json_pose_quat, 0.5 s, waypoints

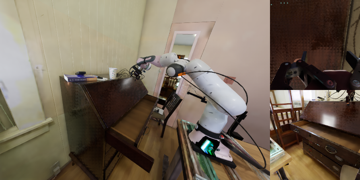R 772 -412 238, 47 -2 -88, 88 -4 47, 86. Camera 348 584 438, 32 -89 -32, -91 -39 16
{"arm": {"position": [0.772, -0.412, 0.238], "rotation": [0.174, 0.701, 0.671, 0.168], "gripper": 0.086}}

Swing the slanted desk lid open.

{"arm": {"position": [0.772, -0.413, 0.226], "rotation": [0.181, 0.699, 0.670, 0.170]}}
